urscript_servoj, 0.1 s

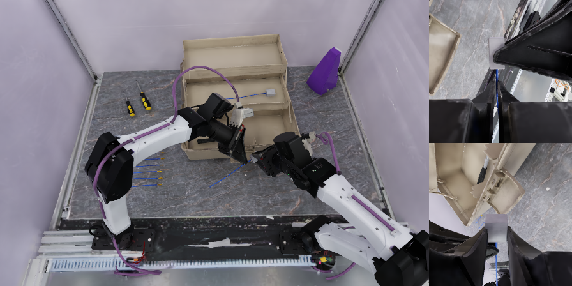R joints 34 54 41 -32 9 88, 235 -131 167, 66 27 -70, -57 -43 -70, 24. L joints -44 106 84 -30 42 -21, 225 -86 170, -14 -80 -59, -55 -43 72, 2. Camera -166 -18 943, 50 3 -86, 2 -100 -2
servoj([0.5906, 0.9492, 0.7202, -0.5618, 0.1529, 1.5352]) # right
rq_move(186) # right
servoj([-0.7745, 1.8543, 1.4609, -0.5248, 0.7255, -0.3621]) # left
rq_move(250) # left

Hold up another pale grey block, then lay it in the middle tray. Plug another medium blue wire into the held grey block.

servoj([0.5874, 0.9474, 0.7183, -0.5551, 0.1472, 1.5280]) # right
rq_move(255) # right
servoj([-0.7761, 1.8528, 1.4667, -0.5062, 0.7081, -0.3748]) # left
rq_move(255) # left
